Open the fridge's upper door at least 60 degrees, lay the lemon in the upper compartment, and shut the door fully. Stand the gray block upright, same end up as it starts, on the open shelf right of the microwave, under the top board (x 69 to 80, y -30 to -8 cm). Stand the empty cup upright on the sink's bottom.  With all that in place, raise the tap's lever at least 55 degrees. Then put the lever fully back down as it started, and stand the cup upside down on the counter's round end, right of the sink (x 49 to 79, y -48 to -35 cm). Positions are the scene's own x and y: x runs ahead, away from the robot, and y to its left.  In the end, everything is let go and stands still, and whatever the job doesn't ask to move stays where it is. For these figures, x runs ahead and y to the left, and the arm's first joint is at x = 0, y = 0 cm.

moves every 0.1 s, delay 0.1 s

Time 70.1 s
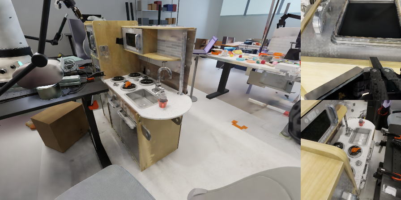C529 R364495570544589515446513583002e334396448

R518465451493488512523
R518480444494488509515
R516492440495488507514
R507499451496492504506
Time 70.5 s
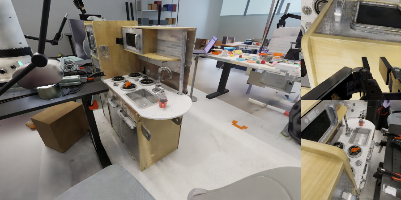C529 R372483561530594514434510575025e327394438

R505499452497492504517
R505499452498490505517
R508499448498489507514
R505499456498492505505
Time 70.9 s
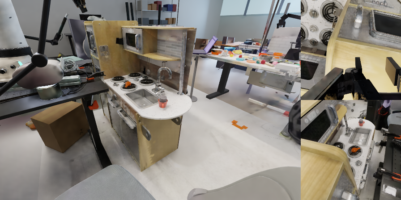C529 R377482550524596513427509567042e323394431

R505498455498492505517
R503499453498491506517
R504499450497490508514
R502499456498492507506
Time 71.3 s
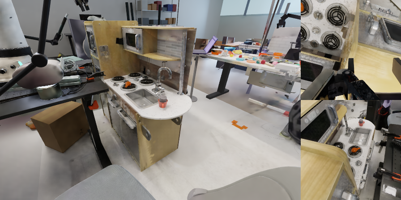C529 R384481540519597514420507560059e321395425

R499499460498492506517
R495500465498493506518
R493501468498493506517e494504476
R492501472499495505510e495504478
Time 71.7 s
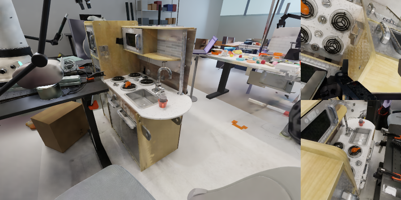C529 R389480531514598513416505554074e320395420

R491501476499495505500
R490501478499496504500
R489501480499497504500
R489501481499497504500
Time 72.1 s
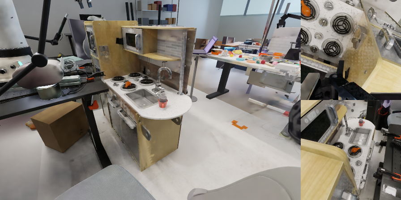C529 R391480526511598513413504550080e320395417

R489501482499497504500
R489501482499497505500
R487501485500498504500
R485501488500499504500
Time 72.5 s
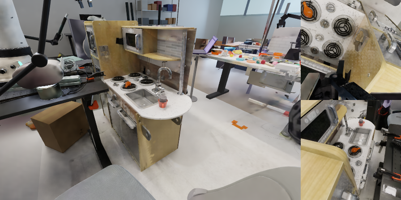C529 R393479523510599512412503547080e320395416

R484501490500499503500
R483502491500500503500
R483502491500500503500
R484502491500500503500
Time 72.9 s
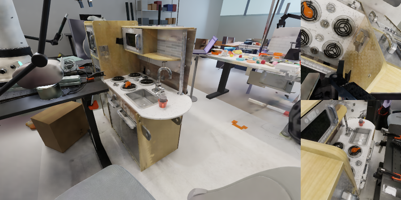C529 R393479523510599512412503547080e320396415

R486501492
R491500494
R496500496
hold
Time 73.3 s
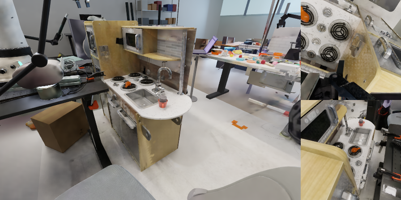C529 R389480521507599512412501547080e318396413

hold
R502501502
R501501503
R501501503
R501501503
R501501503
R501501503
R501500503
R502500503
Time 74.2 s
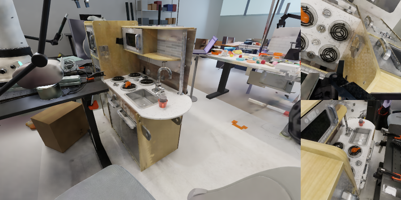C529 R389480520507599512412501547080e318397412

R502499503
R502499503
R502498502
R501498502
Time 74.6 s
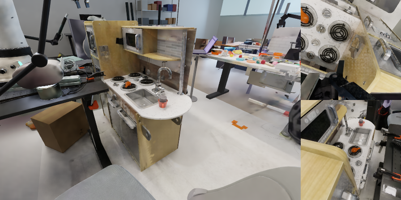C529 R389480520507599512412500547080e318396413

hold
hold
hold
hold
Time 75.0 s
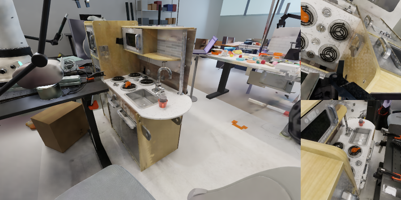C529 R389480521507599513412500547080e318396413

hold
R500501499500500501500e501500501
R502504500500500503500e503499504
R504508500500499506500e507497508
R507513500501499509500e512496513
R512517500502499512500e517495518
R516521500503499515500e522494523
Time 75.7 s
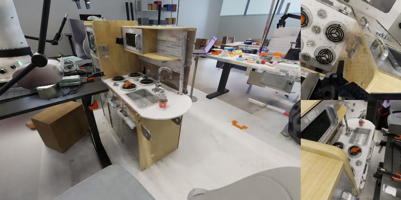C529 R389482521502599514412495546080e320396415

R520525501504498517500e527494527
R523528502506498519500e532494532
R527531502507499520500e537496535
R531533502510500520500e542498537
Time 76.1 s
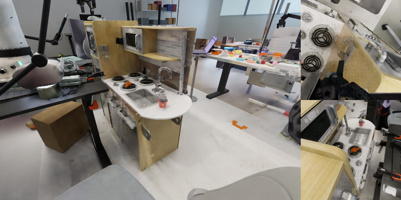C529 R394489522485597519413478545080e327394422

R536534501512501520500e546500538
R542536500514502519500e550504539
R549538498517504518500e554507539
R556541495519506515500e558512538
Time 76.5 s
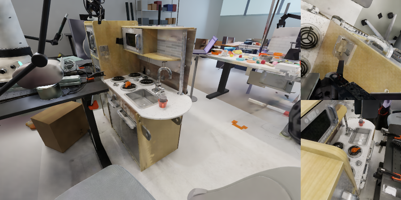C529 R404500522467589532421455542080e339394431

R563545490520508512500e561516536
R570548484521510508500e563521534
R575551477521512504500e564525531
R580554468520514500500e564530527
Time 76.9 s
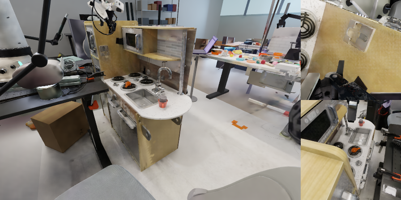C529 R422513519462575554431438539080e355398441

R583557459518515495500e563534524
R585560449516516491500e562538520
R584561440513517487500e560542515
R582563430510517484500e558545511
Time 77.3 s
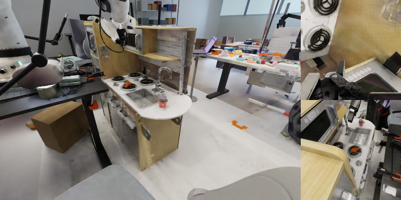C529 R447530506478565573435435539080e373407448

R578563421507517481500e555547507
R573562413503516479500e552549504
R567560406499515478500e548550501
R559557402496514477500e544550498
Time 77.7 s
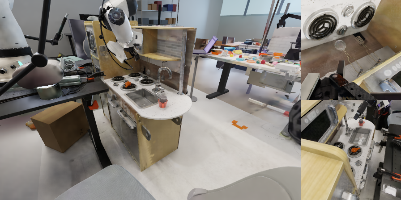C529 R470549481506562578432445549080e388420450

R552553401493513477500e539549496
R543549401491511478500e535548494
R536544404489510479500e530546492
R529539409488508481500e526543492
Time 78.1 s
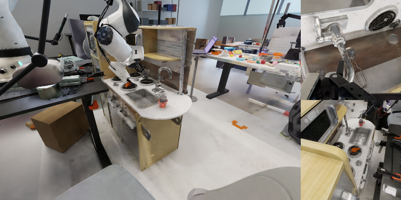C529 R486565451533563570430466563080e399433448

R523533416487506483500e522539491
R517527424487505485500e518535492
R513522434488504487500e515530492
R509517446490503489500e511525493
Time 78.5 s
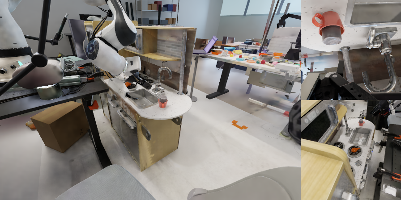C529 R493575425550565558432487572080e406444446

R506512459493501491500e509520494
R503507473495500494500e506514496
R502503485497500496500e503508497
R501500493
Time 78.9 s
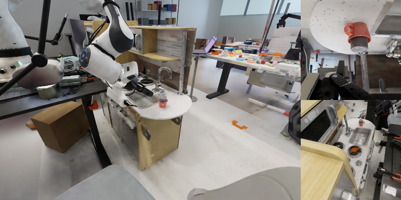C529 R495579413556565552433498574080e409450444

R500499497
R499498497
R498499497
R497499497
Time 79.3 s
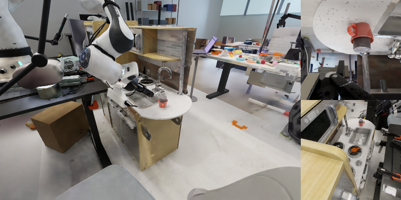C529 R496579412557565551433500574080e409450444

R497499497
R497499498
R497499499
R497499500
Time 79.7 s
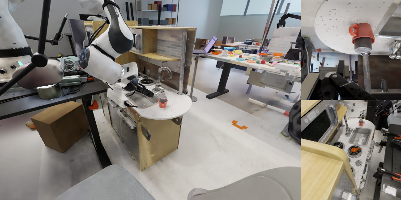C529 R496579411557564551433501574080e409451444

R498499501
R499499501
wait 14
R511502510502500498500
R522506520504500496500
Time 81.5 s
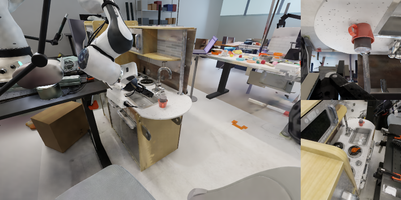C529 R496579412557564551433500574080e409451444

R524508521505500496500
R530513525505499495500
R534517525505499494500
R531519518504499495500
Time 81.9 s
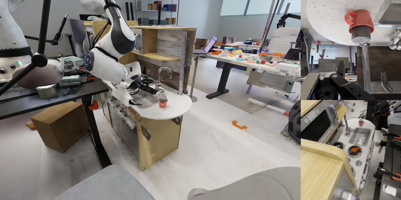C529 R502577419561558554434500575080e409452445

R532524519505499495500
R534527519505499495500
R529525514504499496500
R526531512503499497500
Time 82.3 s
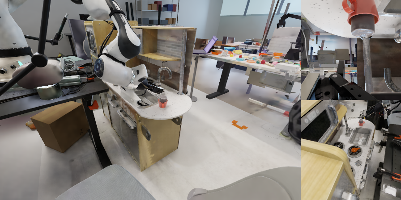C529 R510580426564552557434500575080e411457445

R522535510
R520536508
R517536507
R515533505
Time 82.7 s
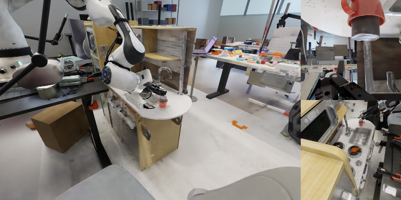C529 R515585431564549559433500574080e412464444

R514531503
R511526501
R510524500
R509523499
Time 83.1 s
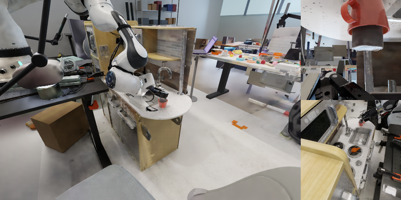C529 R517589433564549559432501573080e413469443

R509524499
R507522499
R507522500
R507522500500502503500
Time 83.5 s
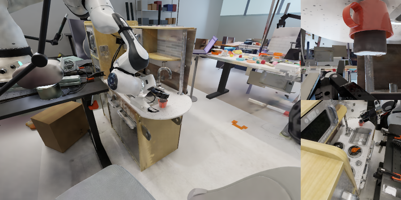C529 R518591433564548559432501573080e413471443

R506520499500502503500
R505519499500502503500
R504517498501502503460
R503517497501502503460
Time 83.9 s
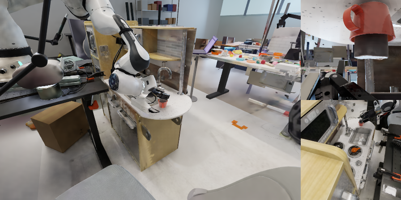C529 R519592434564549559432502573078e413472443

R503516497501502503460
R503516497501502503460
R503514498501502502460
R502510500500501501460
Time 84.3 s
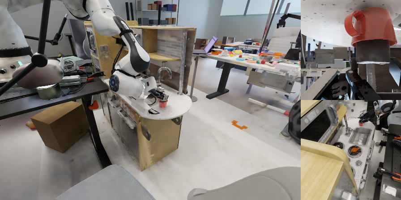C529 R520594433564549558433501574045e413474442

R502505500500500501461
R500503500500500501467
R498503500499500501467
R497503500499500501467
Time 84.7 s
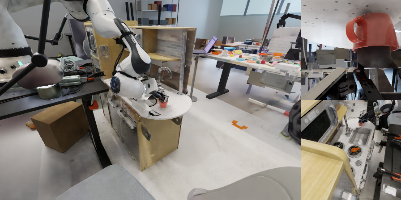C529 R521596433565549558433500574034e413476441

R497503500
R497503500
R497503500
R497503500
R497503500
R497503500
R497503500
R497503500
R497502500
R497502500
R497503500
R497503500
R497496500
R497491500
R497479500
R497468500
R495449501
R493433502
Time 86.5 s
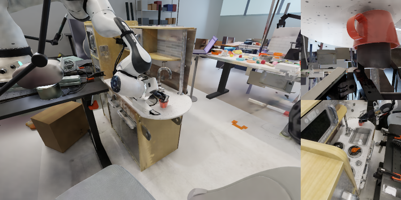C529 R522594433565549558434500575034e413474442

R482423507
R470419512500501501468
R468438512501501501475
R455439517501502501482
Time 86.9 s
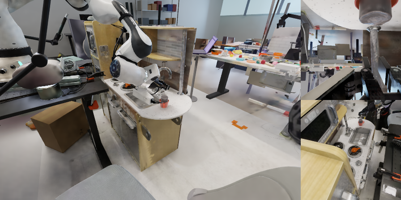C529 R522577433565550557434501575015e411462445

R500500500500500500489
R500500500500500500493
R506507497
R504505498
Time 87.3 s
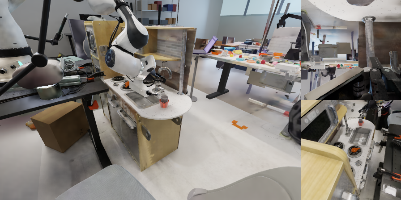C529 R519572435566551556435501576000e409454448

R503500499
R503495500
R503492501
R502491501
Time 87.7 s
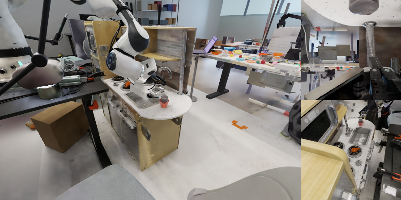C529 R519574434565551556434501575000e410456447

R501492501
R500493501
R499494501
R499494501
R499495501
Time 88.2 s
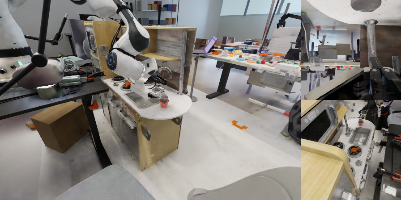C529 R520574434565551556434501575000e410456447

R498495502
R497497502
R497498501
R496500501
